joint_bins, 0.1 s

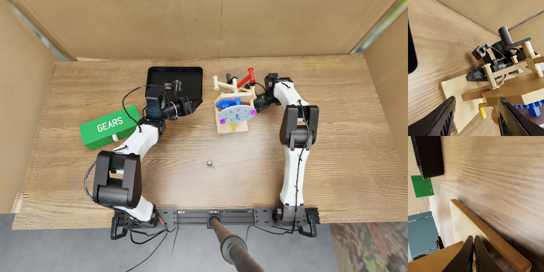R joints -1 148 115 -64 -59 -8, 469 -113 23, -4 85 -52, 3 -52 -86, 0. L joints -8 102 56 16 45 -35, 432 67 160, 50 -80 -34, -32 -53 78, 43. Camera 33 34 893, 33 1 -94, -1 -100 -1

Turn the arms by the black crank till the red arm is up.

128 128 128 128 128 128 1 130 137 133 139 138 111 124
